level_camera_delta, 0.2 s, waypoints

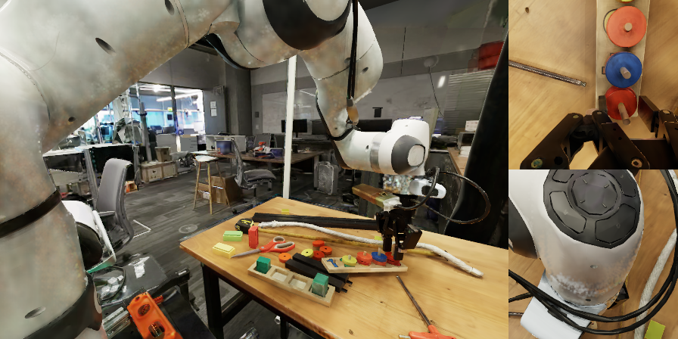R 363 352 537, -7 100 -6, -10 5 99, 35. Camera 398, -1 21 98, 100 3 0

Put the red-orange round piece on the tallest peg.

R509509502500500498465
